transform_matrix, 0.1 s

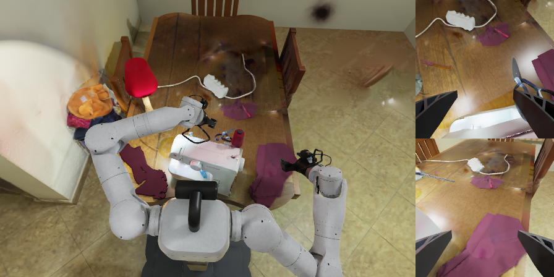R 357 -413 267, 73 31 -61, 38 -92 -2, 89. L 493 -2 340, 49 -21 -85, -40 -92 0, 89. Camera -182 -26 1272, 53 0 -85, 5 -100 3
right matrix: 0.572 0.382 0.726 0.357 0.222 -0.924 0.311 -0.413 0.790 -0.017 -0.613 0.267; gripper: 0.089
left matrix: 0.777 -0.400 0.486 0.493 -0.338 -0.916 -0.215 -0.002 0.531 0.003 -0.847 0.340; gripper: 0.089

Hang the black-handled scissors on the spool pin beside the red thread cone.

done
